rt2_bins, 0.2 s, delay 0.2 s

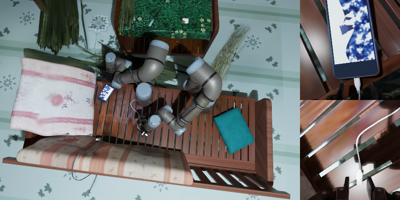R -282 195 72, -14 20 -97, 80 -56 -23, 30. L 102 522 30, -29 7 -96, 48 87 -8, 44. Camera -464 137 1750, 25 3 -97, 12 -99 0

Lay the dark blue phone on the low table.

0 128 128 128 128 128 128 167 121 131 129 127 122 131 81
